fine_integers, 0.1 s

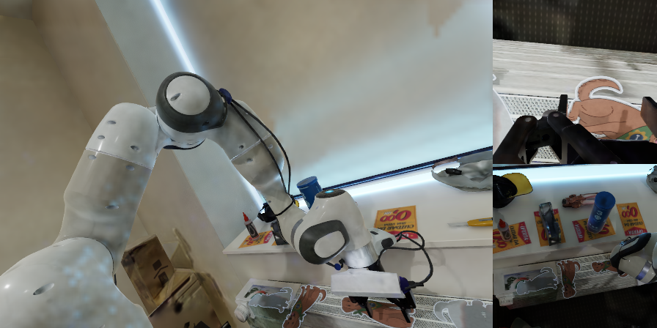R 461 -186 -115, -1 1 -100, -21 98 1, 74. Camera 44 -459 400, 64 77 -4, 67 -59 -45
46118,-18585,-11543,3335,-31148,-99,7408

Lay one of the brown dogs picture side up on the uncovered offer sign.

46180,-18368,-11623,3319,-31200,-20,7397
